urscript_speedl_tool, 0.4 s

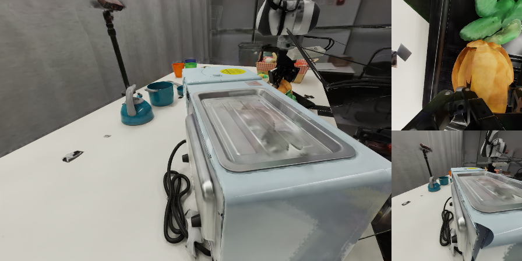R 353 289 797, 0 100 0, -95 0 -31, 38. Camera 336, -2 51 86, 100 4 0

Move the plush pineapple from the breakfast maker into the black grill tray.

speedl(in_tool([-0.004, -0.002, 0.003, 0.01, 0.00, -0.01]), a=5)
rq_move(28)
